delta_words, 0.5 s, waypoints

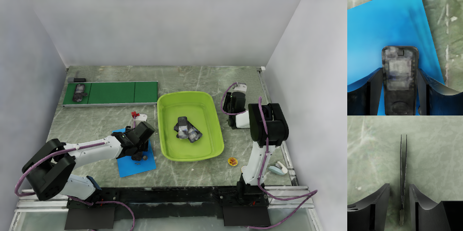R 318 923 660, 14 44 89, 99 0 -16, 27. L -137 904 417, -1 77 64, 100 5 -5, 46. Camera 942, 2 85 53, 100 -2 0

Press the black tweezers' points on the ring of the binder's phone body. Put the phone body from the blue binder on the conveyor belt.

R right 3 up 22 near 6 tipnear 4 cw 1 open 40 L up 25 tipnear 2 cw 2 close 16
